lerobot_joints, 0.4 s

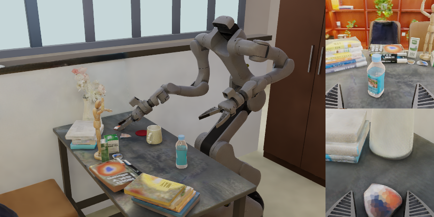R joints -60 5 -1 -116 20 -46 -43, 562 -321 18, 69 -40 -61, -50 -86 -1, 85. L joints 127 -4 -9 -163 -6 17 -6, 340 268 199, 93 1 -37, 2 -100 0, 119. Camera 1450 1490 868, -52 -78 -34, -83 56 0
{"right_j1.pos": -60.3, "right_j2.pos": 5.1, "right_j3.pos": -1.1, "right_j4.pos": -116.1, "right_j5.pos": 20.4, "right_j6.pos": -46.4, "right_j7.pos": -42.8, "right_grip.pos": 71, "left_j1.pos": 127.0, "left_j2.pos": -4.3, "left_j3.pos": -9.3, "left_j4.pos": -162.6, "left_j5.pos": -6.0, "left_j6.pos": 17.2, "left_j7.pos": -6.3, "left_grip.pos": 99}

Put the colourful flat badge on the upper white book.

{"right_j1.pos": -60.7, "right_j2.pos": 4.9, "right_j3.pos": -1.2, "right_j4.pos": -116.1, "right_j5.pos": 20.3, "right_j6.pos": -45.9, "right_j7.pos": -42.7, "right_grip.pos": 66, "left_j1.pos": 127.0, "left_j2.pos": -4.3, "left_j3.pos": -9.3, "left_j4.pos": -162.6, "left_j5.pos": -6.0, "left_j6.pos": 17.2, "left_j7.pos": -6.3, "left_grip.pos": 99}
